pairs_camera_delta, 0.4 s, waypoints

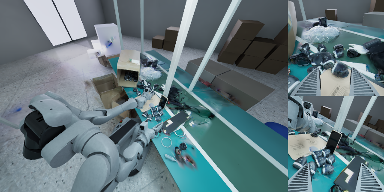R 84 204 748, 45 -31 84, 89 5 -46, 119. L 67 -42 1084, 30 -30 91, 94 26 -22, 77. Camera 871, 1 -68 -73

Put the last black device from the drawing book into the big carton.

L: position x=+14 y=+6 z=-4 rotation rx=+0.0 ry=+0.7 rz=-0.6 grip=+2
